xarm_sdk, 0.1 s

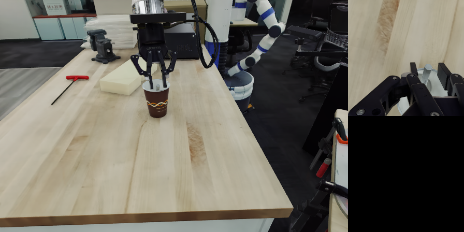R 630 204 126, -32 28 -91, 66 75 0, 35. Camera 277 619 385, 48 -67 -56, -82 -57 -2
arm.set_servo_cartesian([629.8, 203.8, 126.0, -180.0, -25.1, 139.0])
arm.set_gripper_position(338)

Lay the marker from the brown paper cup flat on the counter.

arm.set_servo_cartesian([629.9, 203.9, 126.1, -180.0, -25.1, 139.1])
arm.set_gripper_position(303)
